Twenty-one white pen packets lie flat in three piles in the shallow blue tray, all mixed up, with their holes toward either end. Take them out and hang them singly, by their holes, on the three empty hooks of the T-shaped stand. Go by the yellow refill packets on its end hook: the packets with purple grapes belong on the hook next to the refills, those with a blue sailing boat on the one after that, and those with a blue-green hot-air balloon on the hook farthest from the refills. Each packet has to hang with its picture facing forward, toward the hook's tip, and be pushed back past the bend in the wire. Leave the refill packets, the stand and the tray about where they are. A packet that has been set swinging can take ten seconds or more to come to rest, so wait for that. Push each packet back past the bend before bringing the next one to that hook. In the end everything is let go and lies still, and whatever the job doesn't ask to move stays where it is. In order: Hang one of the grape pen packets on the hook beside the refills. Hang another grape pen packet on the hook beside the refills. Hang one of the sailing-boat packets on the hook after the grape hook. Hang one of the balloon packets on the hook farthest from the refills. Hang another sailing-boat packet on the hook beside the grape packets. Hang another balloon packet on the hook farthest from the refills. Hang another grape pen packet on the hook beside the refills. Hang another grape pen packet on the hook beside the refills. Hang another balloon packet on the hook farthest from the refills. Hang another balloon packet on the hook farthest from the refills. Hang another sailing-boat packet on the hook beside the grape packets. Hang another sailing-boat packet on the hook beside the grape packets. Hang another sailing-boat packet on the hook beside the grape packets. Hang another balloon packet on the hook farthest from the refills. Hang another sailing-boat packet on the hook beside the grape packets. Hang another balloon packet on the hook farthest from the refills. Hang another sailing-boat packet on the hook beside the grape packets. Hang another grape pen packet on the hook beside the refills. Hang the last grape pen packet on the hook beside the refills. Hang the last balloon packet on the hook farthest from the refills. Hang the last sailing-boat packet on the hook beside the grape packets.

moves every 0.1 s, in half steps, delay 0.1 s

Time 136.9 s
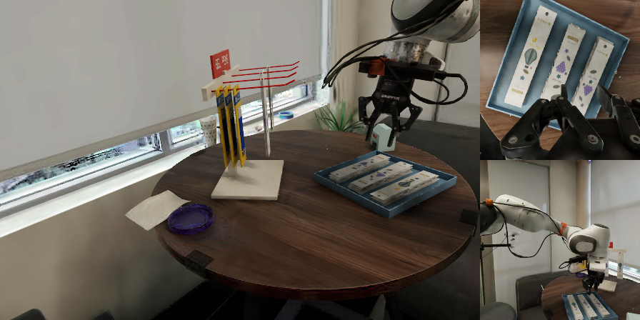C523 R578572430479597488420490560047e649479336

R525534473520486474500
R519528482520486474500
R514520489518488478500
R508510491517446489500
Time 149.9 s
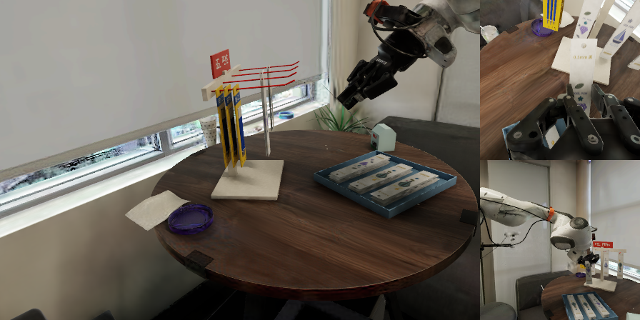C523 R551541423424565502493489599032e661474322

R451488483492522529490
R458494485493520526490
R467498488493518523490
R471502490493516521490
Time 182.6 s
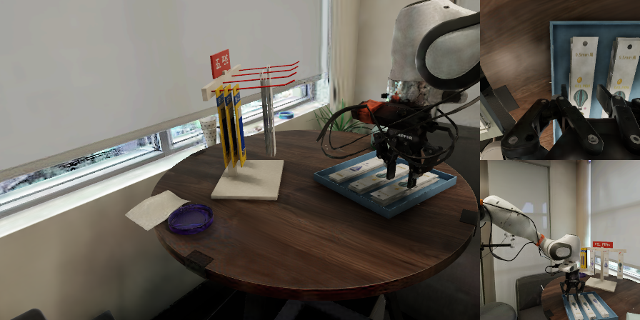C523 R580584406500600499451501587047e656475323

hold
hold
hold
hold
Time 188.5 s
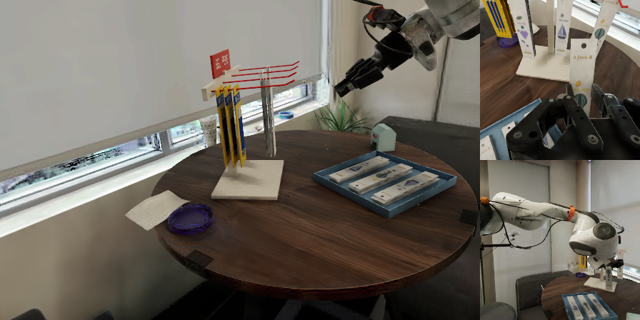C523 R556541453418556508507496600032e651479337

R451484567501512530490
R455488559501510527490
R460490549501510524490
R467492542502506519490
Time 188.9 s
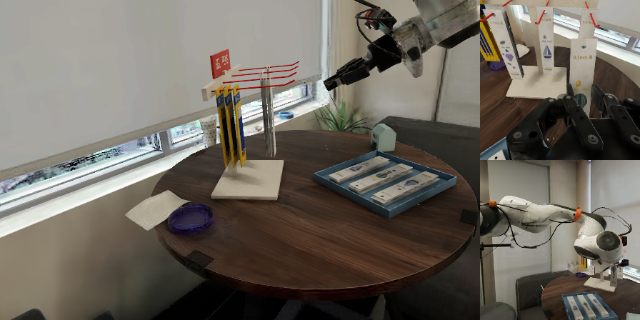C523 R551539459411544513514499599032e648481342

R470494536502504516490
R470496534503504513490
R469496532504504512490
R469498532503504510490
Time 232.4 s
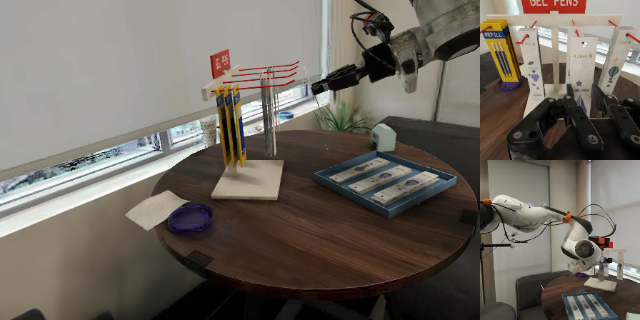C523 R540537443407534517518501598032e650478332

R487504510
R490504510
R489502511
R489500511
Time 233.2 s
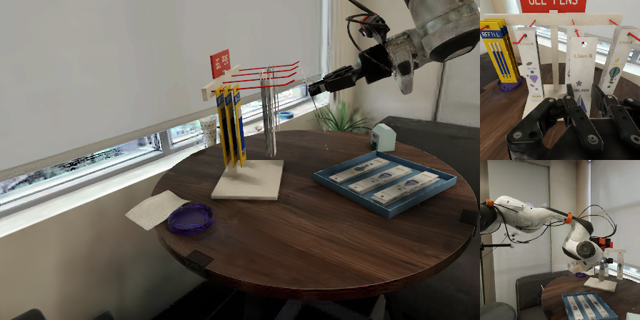C523 R538538444407534517518501598032e649478334

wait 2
R500500497
R498500497
hold
R496500498
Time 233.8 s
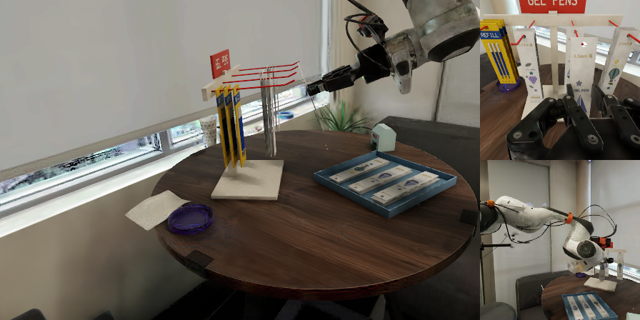C523 R538537444407534517518501598032e649479334

R497502500
R496502501
R494504502
R492504503
R490506503
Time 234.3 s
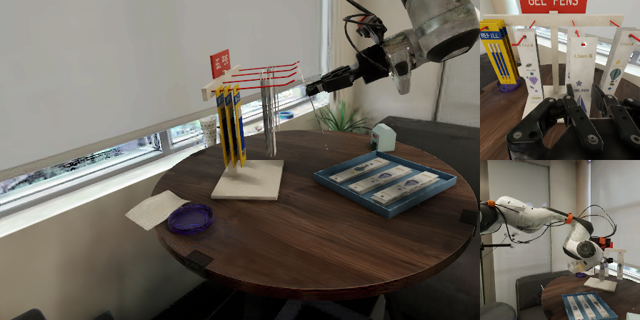C523 R537537444407534517518501598032e648479334

R492504503
R494502502
hold
hold
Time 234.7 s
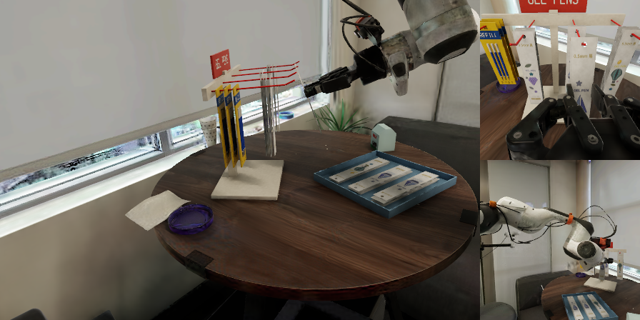C523 R536538444407534517518501598032e648479334

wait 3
R492504503500502503490
R485508504
R474512505503500513490
R465514507507500522490
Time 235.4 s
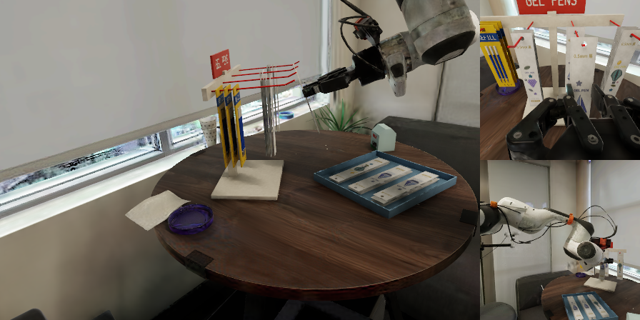C523 R535538445407532517519502598032e647479335

R447514511512498534490
R434510514513496538490
R446506512512494531490
R451502516511496527490
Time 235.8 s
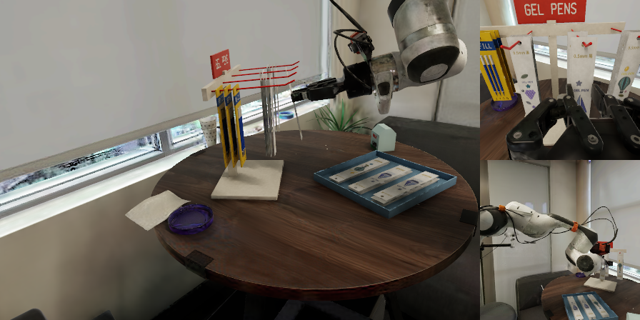C523 R527540445404517520521503598032e642482339

R457498514510496525490
R460496511510496525490
R466496512510496523490
R473496511510496515490
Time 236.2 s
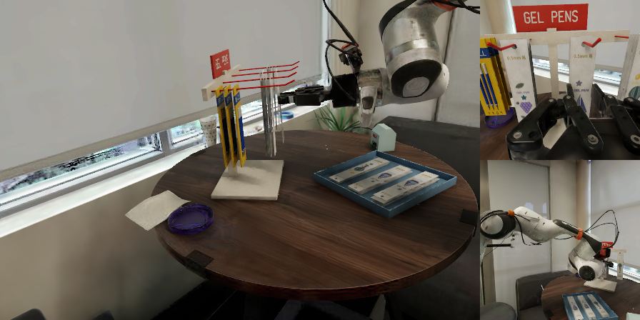C523 R519541447402505520520504598032e638485343

R480496511507496509490
R483496508507496505490
R485496507507496505490
R485496507505496503490
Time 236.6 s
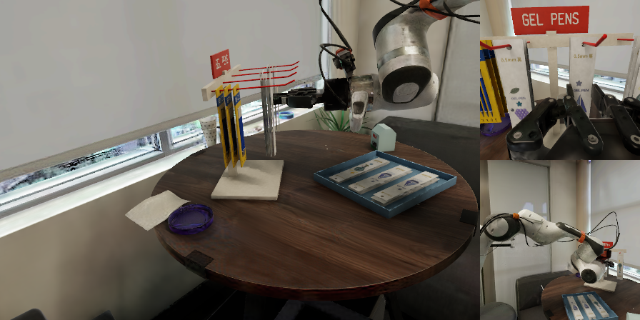C523 R515541448402502520520503598032e635487345

R485496507505498503490
R489496506505498503490
R494496505505498503490
R500496503
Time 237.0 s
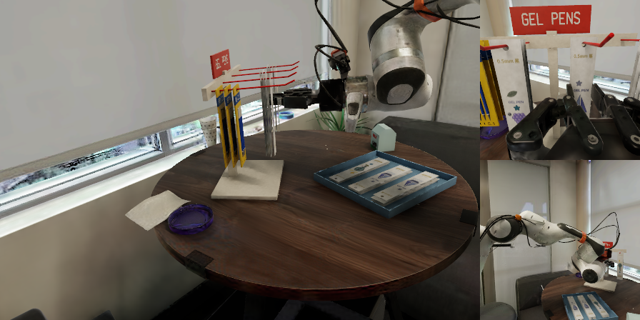C523 R513541448402501519519503598032e634488346

R502496503
R504496502
R504496502
R504496502
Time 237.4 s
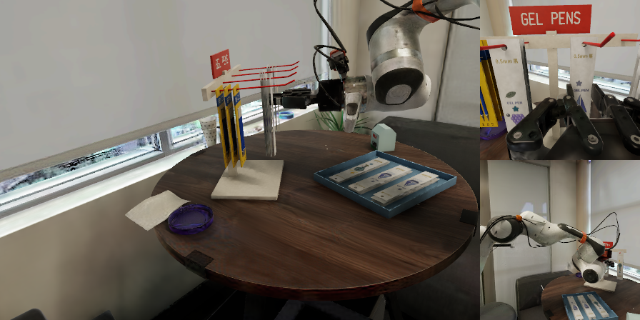C523 R513541449402501519519502598032e633489346

R504496502
R503496500
hold
hold
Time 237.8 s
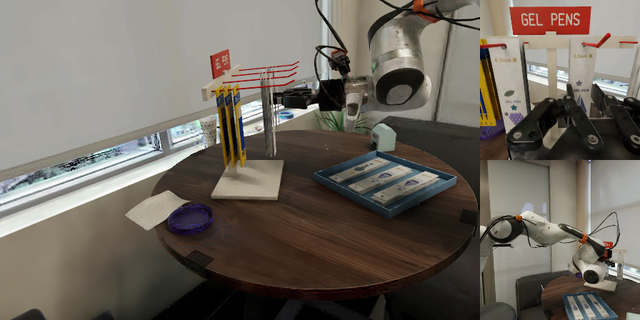C523 R513541449402500519519501598032e633489347

hold
hold
hold
hold
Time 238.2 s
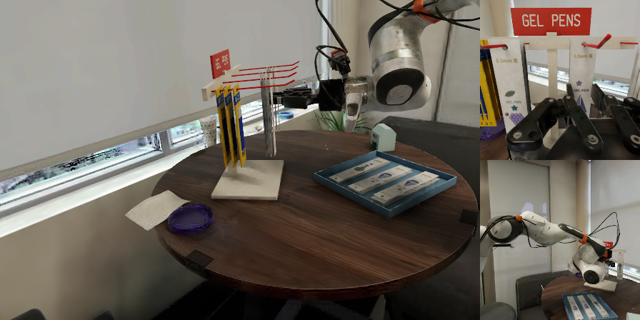C523 R513541449402499518518501598032e633489347

hold
R502500499499500498515
R502500499499500498515
R531500494499500498515
R560500488499500498509
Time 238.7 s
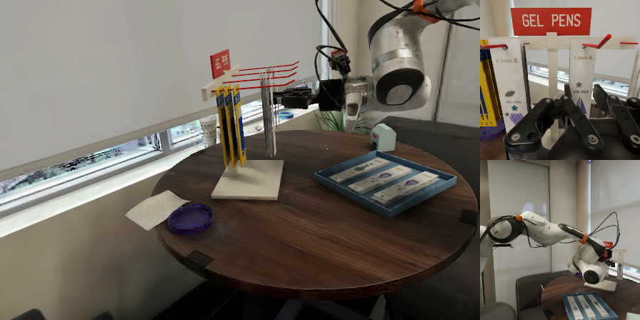C523 R513541449402499518518501598042e634489347

R584506474502494483500
R602512458505488468500
R607516441507482454500
R606518434505482448500
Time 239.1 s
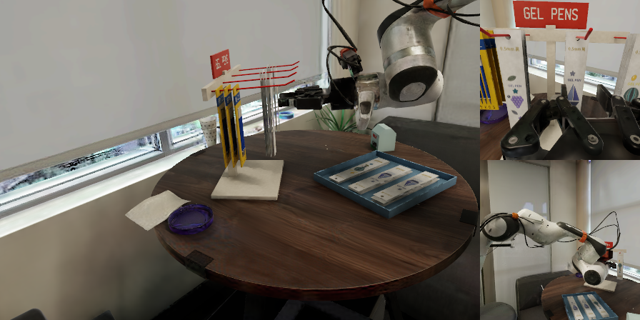C523 R522543449401506515515496599047e638486345

R603526431505484445500
R601534431505486442500
R598540430505486442500
R597542433507486441500
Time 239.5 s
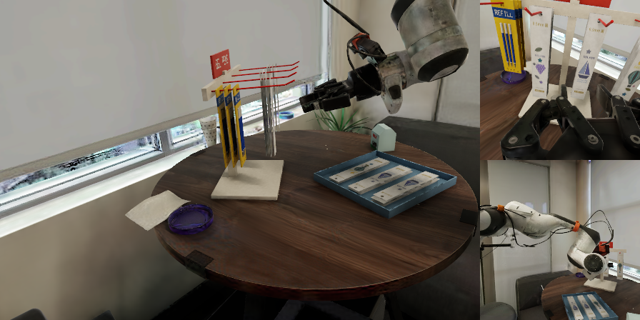C523 R534546441405531505502489599047e645481339

R596544434508486443500
R596542437508488443500
R594542438509488444500
R592542440509490444500
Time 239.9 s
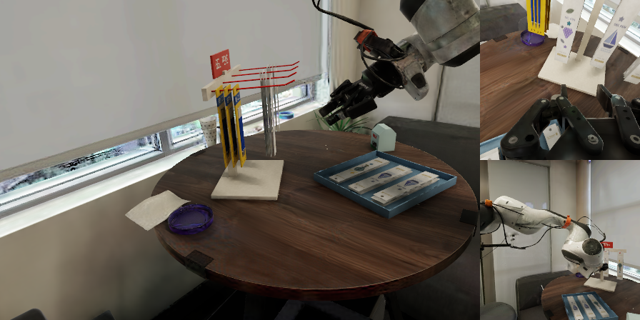C523 R546553432418557497488486598047e651478333

R589542442511490446500
R588542443512490444500
R585544443513488446500
R582544443513488446500
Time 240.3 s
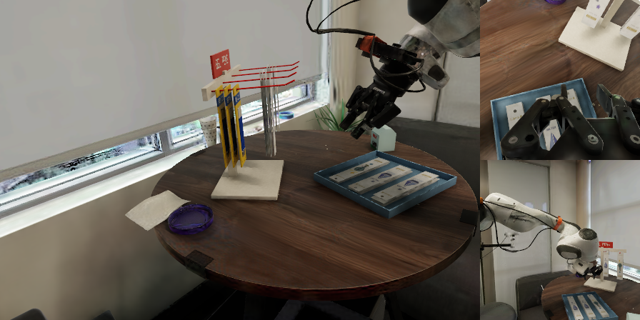C523 R558561425437577494475487596047e655476328

R581544441512486447500
R580546440512486447500
R577546442512486447500
R573548444510486449500
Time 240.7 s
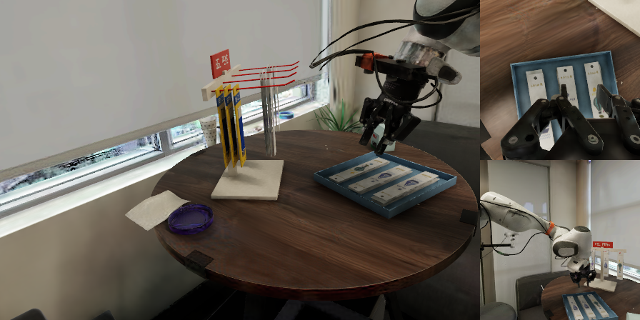C523 R568569417461592494463490592047e657475325

R555530459509490463500
R548528467510492467500
R544526475509492470500
R543526476509494470500
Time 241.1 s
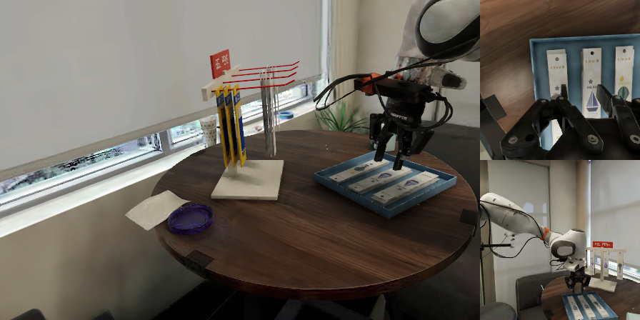C523 R576577411481598495455496589047e657475323

R534520481509494475500
R524518486508496481500
R518516491507498487500
R516516495507500489500
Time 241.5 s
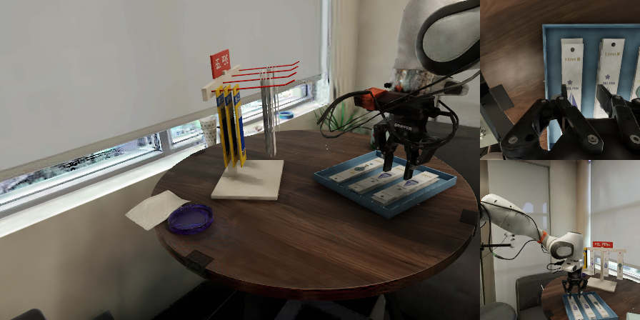C523 R580581408492600496451499587047e657475323

R513514497507500489500
R510514500508500491500
R508514501507500492500
R506514501507500492500
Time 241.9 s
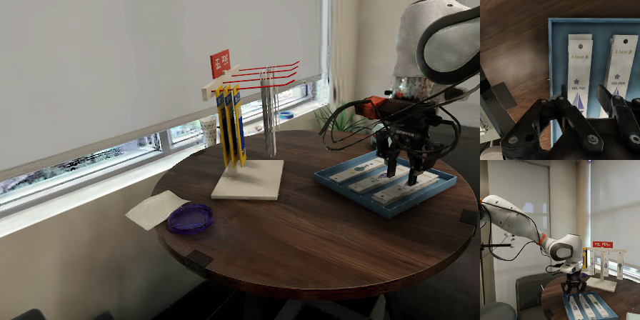C523 R581584407496600496450501586047e656475323

R504508505508500494500
R502502506508500497500
R499498506508502497500
R499494506509502498500
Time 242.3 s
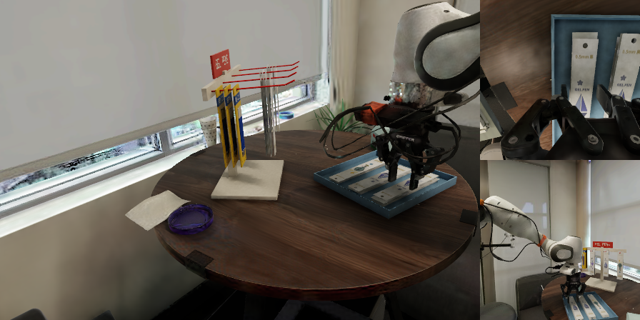C523 R582586407498600496449503586047e656475324

R499494506509502498500
R499494506509502498500
R499494506507500499500
R498494504
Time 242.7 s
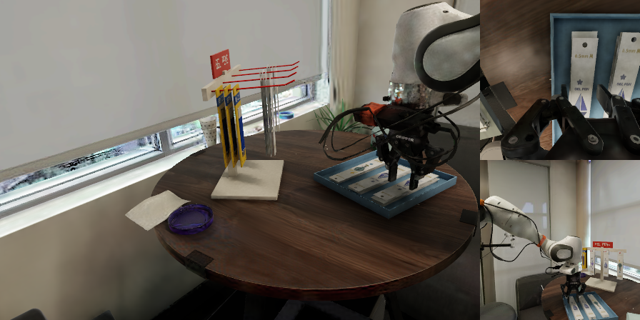C523 R582586407500600498449502586047e655475324

R501496502
R504496502
R504498499
R504498499
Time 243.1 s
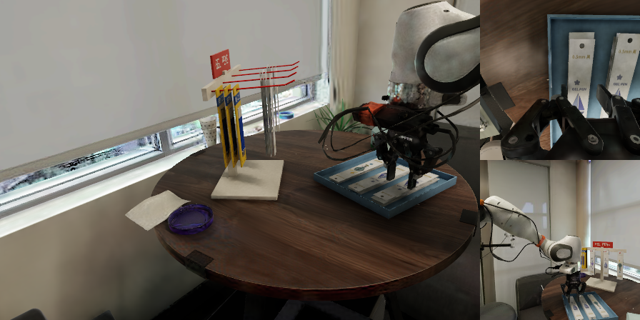C523 R582586407500600500449500586047e656475324

hold
hold
hold
hold
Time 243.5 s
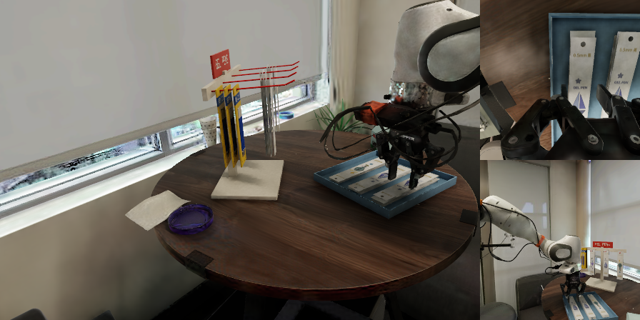C523 R582585407499600500450500586047e656475323

hold
R498508501
R498512501
R497518500499502498500
R497518500
R496514501
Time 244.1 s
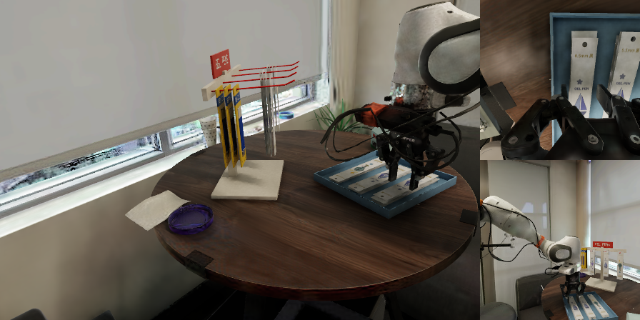C523 R582586407499600500450500586047e656475323

R495510504
R494508505
R495508507
R495508507
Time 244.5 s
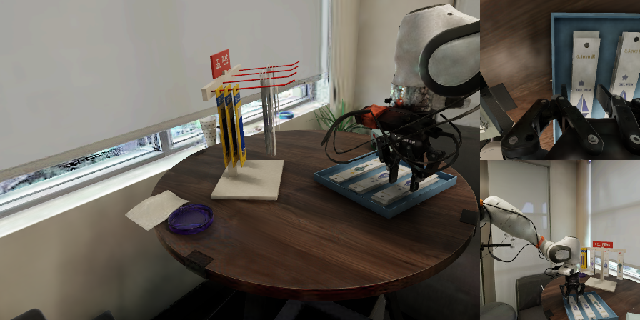C523 R582587406500600499450500587047e656475323

R497504505
R497502505
R497498505
R497496505
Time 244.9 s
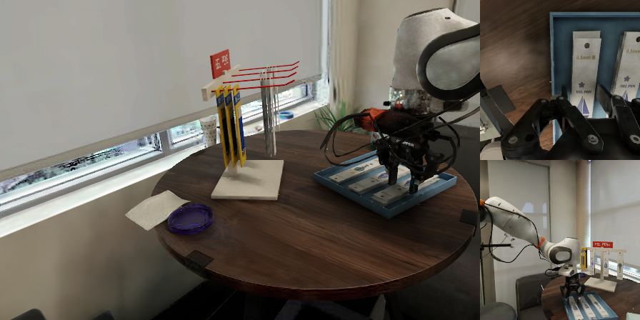C523 R582588407500600499450501587047e655475324

R497496502
hold
hold
hold
